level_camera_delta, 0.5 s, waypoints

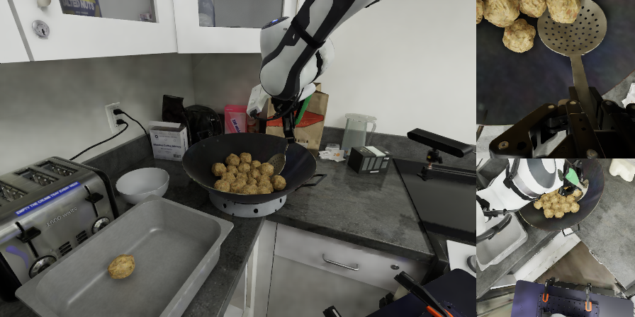R 176 282 702, 26 93 24, 17 -29 94, 18. Camera 492, 0 46 89, 100 -1 0

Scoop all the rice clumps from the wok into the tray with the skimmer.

R486504496484497509482
